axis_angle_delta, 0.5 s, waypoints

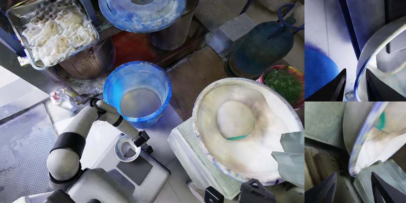R 300 -332 850, 66 -17 -73, 70 48 52, 48. L 225 74 245, -24 18 -95, -92 27 28, 27. Camera 216 -51 1324, 26 19 -95, 58 -81 0

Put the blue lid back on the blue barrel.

right rotation: 0.78 0.61 0.14 0.1; gripper: 5.0
left position: 1.9 0.5 11.3; rotation: 0.07 -0.99 -0.07 10.3; gripper: 4.2
